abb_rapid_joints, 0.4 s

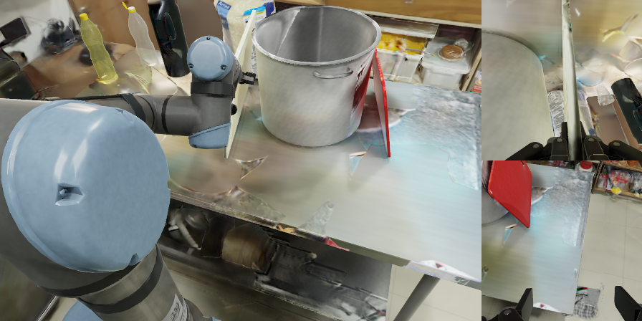R joints -71 -52 -112 -78 82 15, 370 -386 418, 48 1 -88, 3 -100 0, 88. L joints -89 -91 -121 -7 97 -173, 609 235 289, 77 13 -63, -2 98 17, 13. Camera -118 4 773, 66 22 -72, 22 -97 -9
T_ROB_R: MoveAbsJ [-71.0,-52.4,-112.4,-77.5,81.8,14.8], vmax, fine, tool0;
T_ROB_R: g_MoveTo 87.6;
T_ROB_L: MoveAbsJ [-89.3,-91.3,-121.5,-6.7,96.8,-173.1], vmax, fine, tool0;
T_ROB_L: g_MoveTo 13.3;

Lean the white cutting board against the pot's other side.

T_ROB_L: MoveAbsJ [-90.7,-92.7,-120.2,-6.6,98.8,-173.5], vmax, fine, tool0;
T_ROB_L: g_MoveTo 0.0;
